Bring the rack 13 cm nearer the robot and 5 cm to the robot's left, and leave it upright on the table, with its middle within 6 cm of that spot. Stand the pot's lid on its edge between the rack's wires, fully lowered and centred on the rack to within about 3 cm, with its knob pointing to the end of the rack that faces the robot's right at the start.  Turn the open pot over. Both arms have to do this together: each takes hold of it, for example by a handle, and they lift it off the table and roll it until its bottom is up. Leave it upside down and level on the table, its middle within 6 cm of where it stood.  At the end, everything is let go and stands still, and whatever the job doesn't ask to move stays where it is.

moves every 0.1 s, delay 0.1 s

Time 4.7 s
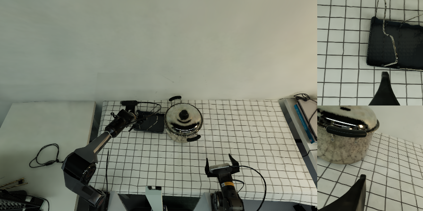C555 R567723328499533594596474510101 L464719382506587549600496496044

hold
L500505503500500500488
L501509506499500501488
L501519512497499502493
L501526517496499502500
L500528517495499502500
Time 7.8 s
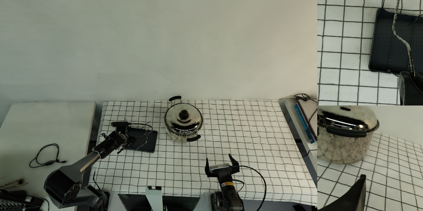C555 R567723328499533594596474510101 L450732357499591541600501499003

L501502500
L501502499
L501502499
hold
hold
hold
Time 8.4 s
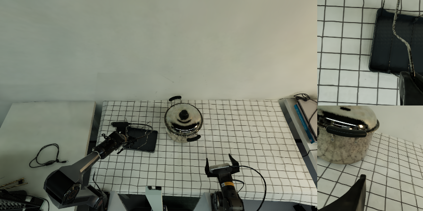C555 R567723328499533594596474510101 L450732357500591542600501499003

hold
hold
hold
L500501499499500500534
L500501499499500500534
L500496498499500500524
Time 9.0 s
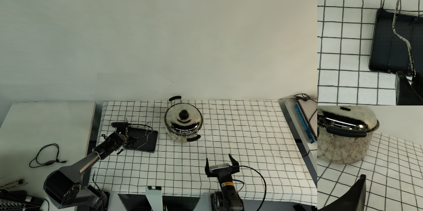C555 R567723328499533594596474510101 L450733356500591543600501498030

L500492498500499499506
L504483497501501499500
L507474497503502498500
L519467504507507494529
L529464511511512491529
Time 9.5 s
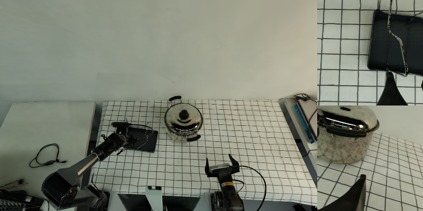C555 R567723328499533594596474510101 L452729356502590544600501494041

L546466522516518488516
L560468532521522485500
L570474537524524484500
L575480538524524484500
L577484536525523484500
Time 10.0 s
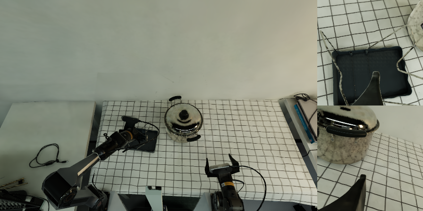C555 R567723328499533594596474510101 L472720364530576558593490466063

L577483534526521484500
L578481531529519484500
L578479529531518484500
L569478524532513486500
L560478520530510486500
